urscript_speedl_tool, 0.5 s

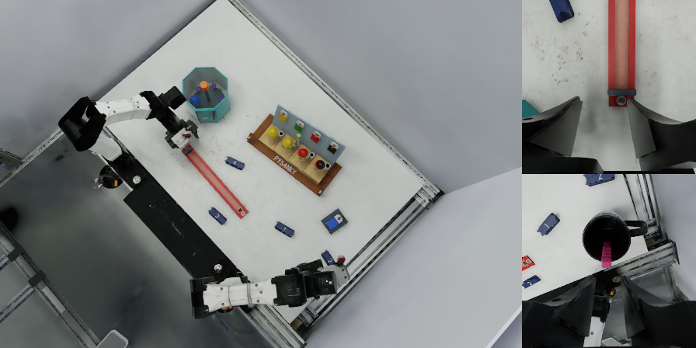R 122 1244 -44, 32 94 9, 31 -1 -95, 32. L -265 1439 443, 53 66 -53, -75 8 -66, 63. Camera 1487, 0 98 22, 100 0 0

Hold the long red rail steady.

speedl(in_tool([-0.001, -0.001, 0.000, 0.00, 0.00, 0.00]), a=5) # right
rq_move(165) # right
speedl(in_tool([0.002, -0.001, 0.001, 0.00, 0.01, 0.00]), a=5) # left
rq_move(72) # left
